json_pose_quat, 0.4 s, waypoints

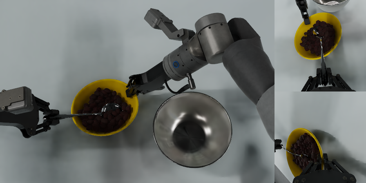R 475 -7 42, -9 61 -79, 23 -75 -61, 5. L 415 159 51, 13 -79 -61, -99 -9 -10, 14. Camera 122 -16 895, 39 0 -92, -1 -100 0
{"right": {"position": [0.475, -0.007, 0.042], "rotation": [0.328, -0.937, -0.124, 0.003], "gripper": 0.005}, "left": {"position": [0.415, 0.159, 0.051], "rotation": [0.264, 0.645, -0.622, 0.357], "gripper": 0.014}}

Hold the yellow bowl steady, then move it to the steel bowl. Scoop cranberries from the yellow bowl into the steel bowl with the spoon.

{"right": {"rotation": [0.329, -0.937, -0.121, -0.001], "gripper": 0.000}, "left": {"position": [0.404, 0.153, 0.059], "rotation": [0.287, 0.644, -0.613, 0.357], "gripper": 0.000}}
